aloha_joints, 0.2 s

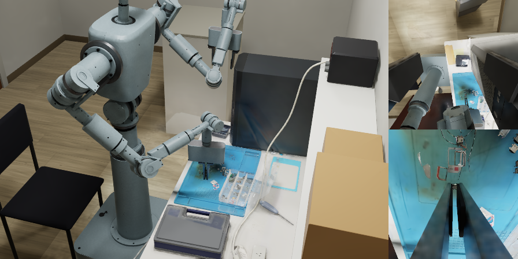R joints 139 -99 -144 -68 30 101 -46, 349 11 -1, 1 0 -100, 98 19 1, 4. L joints 27 103 48 120 -103 138 -1, 267 484 313, -3 -2 -100, 100 -3 -3, 88. Camera 836 -1473 1315, -28 77 -56, 94 34 0
[0.466, 1.799, 0.843, 2.086, -1.806, 2.416, -0.014, 1.00, 2.431, -1.734, -2.509, -1.191, 0.516, 1.765, -0.805, 0.05]

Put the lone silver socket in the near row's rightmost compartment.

[0.466, 1.799, 0.843, 2.086, -1.806, 2.416, -0.014, 1.00, 2.431, -1.734, -2.509, -1.191, 0.516, 1.765, -0.805, 0.02]
